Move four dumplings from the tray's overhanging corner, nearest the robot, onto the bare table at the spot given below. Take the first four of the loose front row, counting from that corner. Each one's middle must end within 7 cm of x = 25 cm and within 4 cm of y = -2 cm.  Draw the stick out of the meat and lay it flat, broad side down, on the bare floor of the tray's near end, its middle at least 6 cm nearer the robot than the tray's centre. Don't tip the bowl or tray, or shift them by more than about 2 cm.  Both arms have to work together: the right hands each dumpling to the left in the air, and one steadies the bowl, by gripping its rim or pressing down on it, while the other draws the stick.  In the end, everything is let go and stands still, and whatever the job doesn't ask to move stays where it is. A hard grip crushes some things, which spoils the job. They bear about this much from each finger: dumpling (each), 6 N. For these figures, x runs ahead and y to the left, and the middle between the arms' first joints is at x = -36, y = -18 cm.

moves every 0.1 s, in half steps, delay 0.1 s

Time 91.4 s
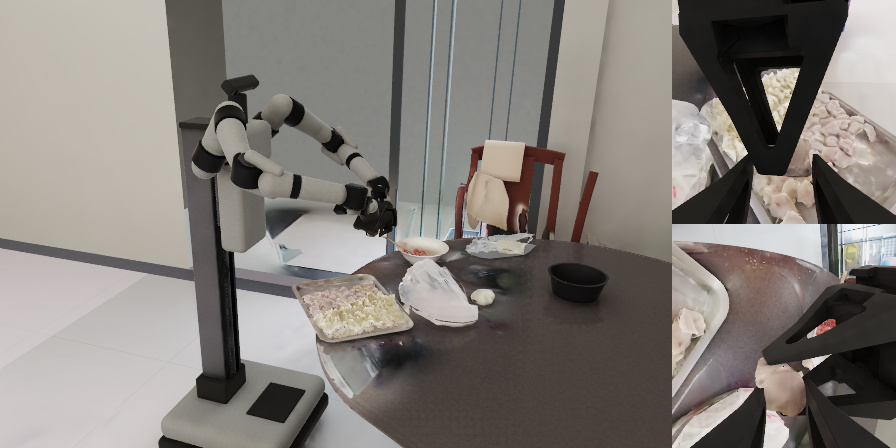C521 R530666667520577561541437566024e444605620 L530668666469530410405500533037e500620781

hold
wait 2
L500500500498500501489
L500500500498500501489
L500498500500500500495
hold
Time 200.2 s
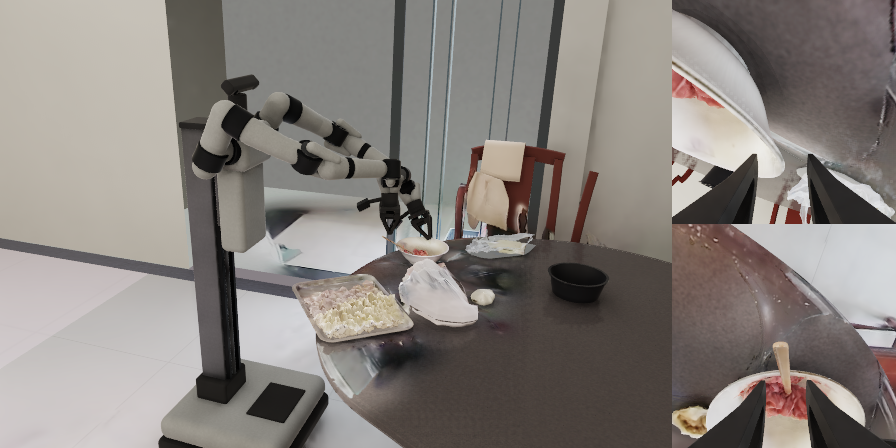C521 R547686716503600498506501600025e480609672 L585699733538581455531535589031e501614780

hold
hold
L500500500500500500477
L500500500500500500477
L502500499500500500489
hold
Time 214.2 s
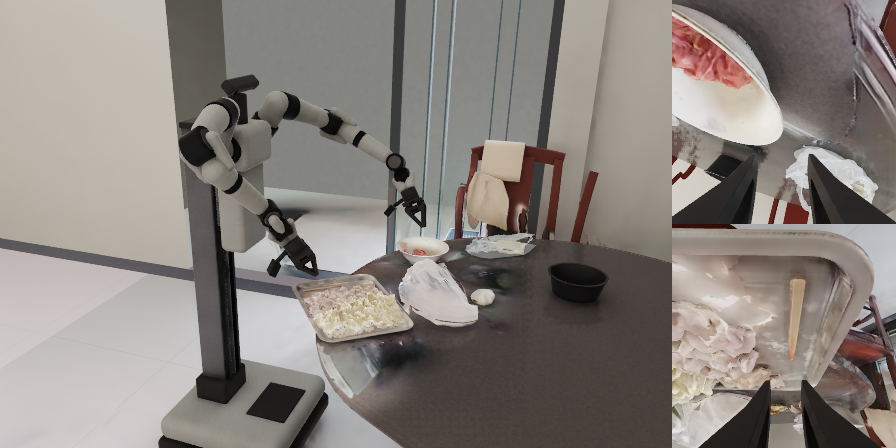C521 R486696658553584515471502596019e414588617 L580689739537581455530535589032e497605789

R489504506
R491502505
R493500505
R497500503
hold
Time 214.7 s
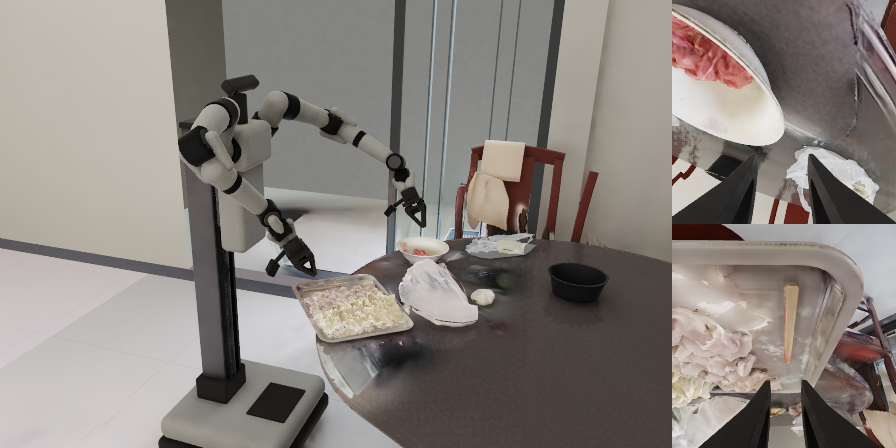C521 R484696658552584515470501596019e414588617 L580689739537581455530535589032e497605789

hold
hold
hold
hold
hold
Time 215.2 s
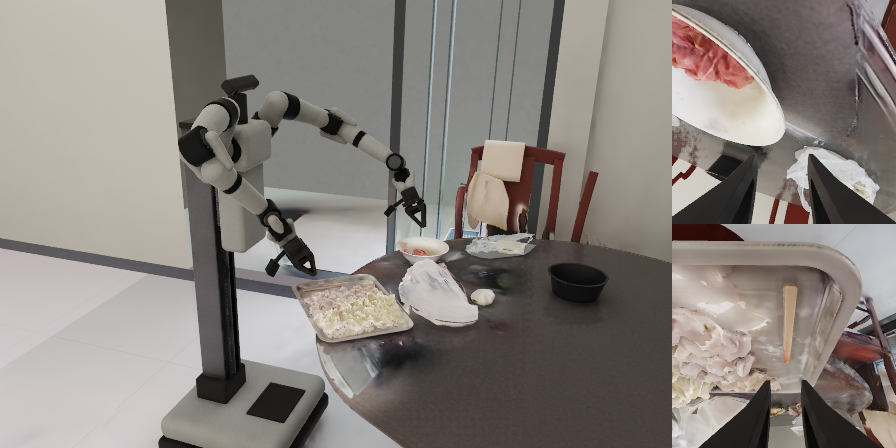C521 R484696659552584515470501596019e414588617 L580689739537581455530535589032e497605789

hold
hold
hold
hold
hold
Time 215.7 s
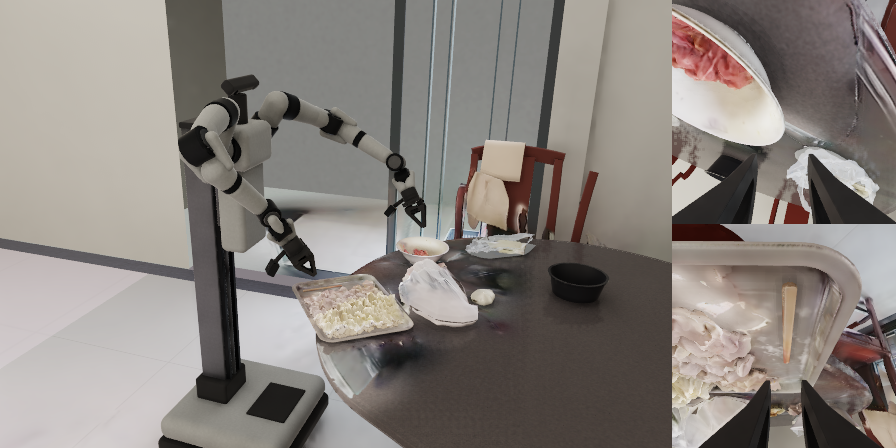C521 R484696659552584515470501595019e414588617 L580689739537581455530535589032e497605789

hold
hold
hold
hold
hold
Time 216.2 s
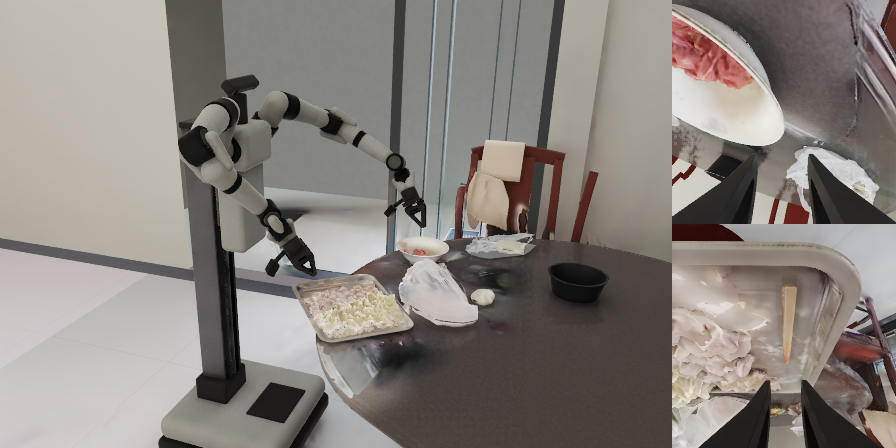C521 R484696659552584515470501595019e414588617 L580689739537581455530535589032e497605789

done
